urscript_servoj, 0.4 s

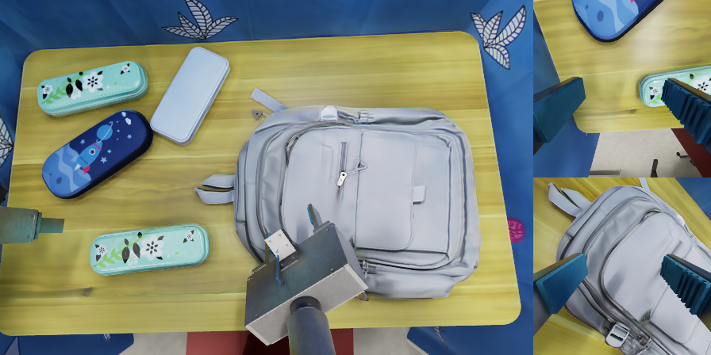R joints 131 -115 24 88 -4 -110 -152, 375 -39 128, 57 5 -82, 54 -78 32, 74. L joints -122 -78 112 -117 -33 138 -38, 371 377 141, 2 -1 -100, -4 -100 1, 74. Camera 359 -13 654, 18 3 -98, 3 -100 -3
servoj([2.2791, -2.0058, 0.4185, 1.5385, -0.0614, -1.9255, -2.6561]) # right
rq_move(0) # right
servoj([-2.1246, -1.3580, 1.9533, -2.0397, -0.5756, 2.4003, -0.6553]) # left
rq_move(0) # left

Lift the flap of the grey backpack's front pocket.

servoj([2.2646, -1.9709, 0.4119, 1.5395, -0.0640, -1.8931, -2.6547]) # right
